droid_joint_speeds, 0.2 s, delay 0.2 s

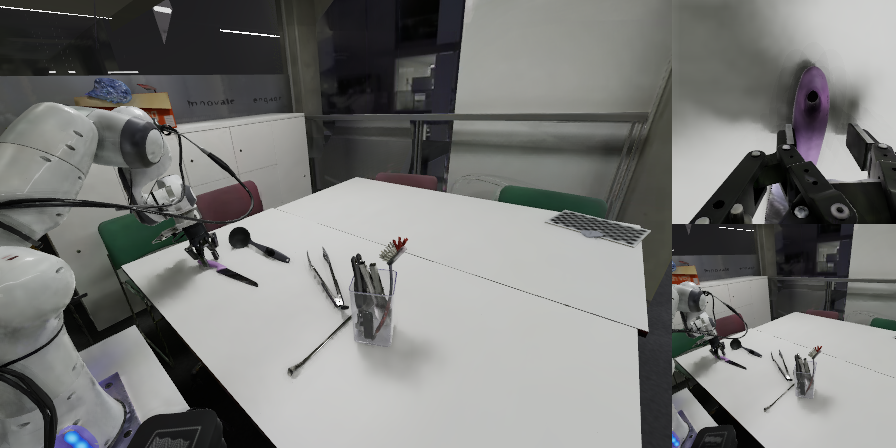R joints 33 48 19 -94 -37 127 143, 460 451 19, 11 -26 -96, 94 35 2, 48. Camera 107 -586 586, 65 64 -42, 68 -73 -6

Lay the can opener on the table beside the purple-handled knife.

[-0.39, -0.50, 0.12, -0.49, 0.20, 0.08, -0.29, 0.20]
